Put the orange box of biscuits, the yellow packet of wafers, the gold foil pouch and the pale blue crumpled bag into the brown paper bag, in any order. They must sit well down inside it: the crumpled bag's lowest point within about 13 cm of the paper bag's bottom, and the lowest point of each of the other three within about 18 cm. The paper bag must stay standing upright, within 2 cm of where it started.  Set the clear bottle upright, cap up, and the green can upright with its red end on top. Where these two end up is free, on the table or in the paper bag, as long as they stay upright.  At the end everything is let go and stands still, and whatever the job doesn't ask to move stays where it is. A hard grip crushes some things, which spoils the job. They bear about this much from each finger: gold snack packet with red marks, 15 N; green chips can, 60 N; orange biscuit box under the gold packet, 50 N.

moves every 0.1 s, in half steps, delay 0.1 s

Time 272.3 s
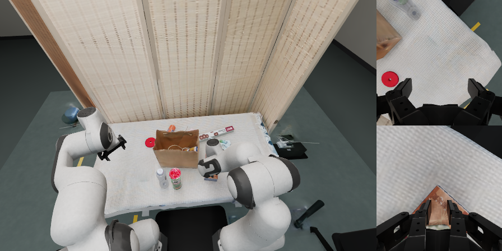C552 R538781356513598485418502442026e553631292 L398704353501600499431500427085e440626242

R507506469
R505508474
R504508476
R505506474
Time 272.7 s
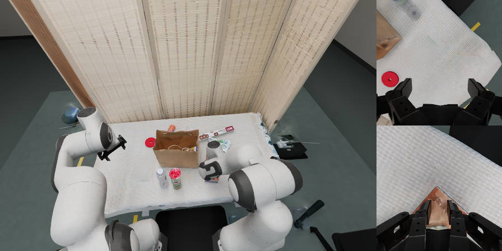C552 R539781352513598485418502442026e553630290 L398704353501600499431500427085e440626242

R507508471
R504510476
R504510482
R503506486
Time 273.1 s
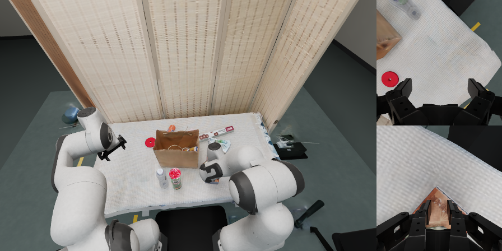C552 R539781350513598485418502442026e553629289 L398704353501600499431500427085e440626242

R503504486
R503504486
R503502486
R501504488
R501504490
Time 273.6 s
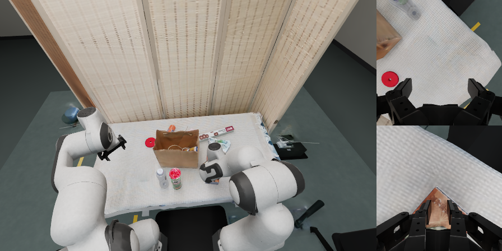C552 R539781350513598485418502442026e553629288 L398704353501600499431500427085e440626242

R501504492
R501506492
R501508492
R501508492
R501508492
R500508480
R499508466
R499508450
R500504442
R500506444
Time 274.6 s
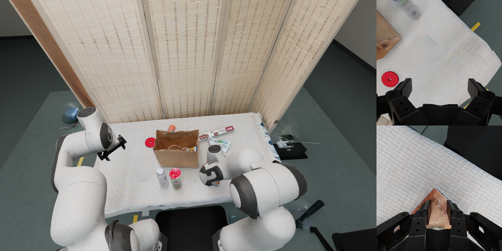C552 R539781344513598485418502442026e553628285 L398704353501600499431500427085e440626242

R501502448
R499504450
R499504450
R497504466
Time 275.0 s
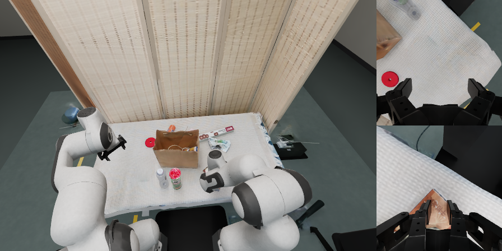C552 R539781336513598484418501442026e554627280 L398704353501600499431500427085e440626242

R499500472
R499502474
R499504470
R499506474
